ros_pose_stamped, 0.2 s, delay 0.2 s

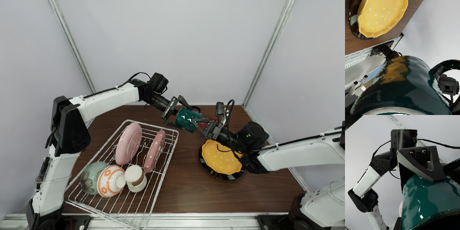R 270 -81 257, 44 87 24, 66 -13 -74, 5. L 313 -50 236, -34 -86 -38, 54 -51 67, 85. Camera -87 6 582, 77 0 -63, 0 -100 0
right_pose: {position: {x: 0.2698, y: -0.0810, z: 0.2568}, orientation: {x: -0.613, y: -0.071, z: -0.433, w: 0.657}}
right_gripper: {position: 0.0055}
left_pose: {position: {x: 0.3134, y: -0.0496, z: 0.2363}, orientation: {x: 0.817, y: 0.157, z: -0.300, w: 0.467}}
left_gripper: {position: 0.0853}

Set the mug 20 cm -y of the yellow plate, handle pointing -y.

right_pose: {position: {x: 0.2688, y: -0.0813, z: 0.2598}, orientation: {x: -0.609, y: -0.075, z: -0.434, w: 0.660}}
right_gripper: {position: 0.0000}
left_pose: {position: {x: 0.3134, y: -0.0497, z: 0.2362}, orientation: {x: 0.817, y: 0.158, z: -0.300, w: 0.467}}
left_gripper: {position: 0.0932}
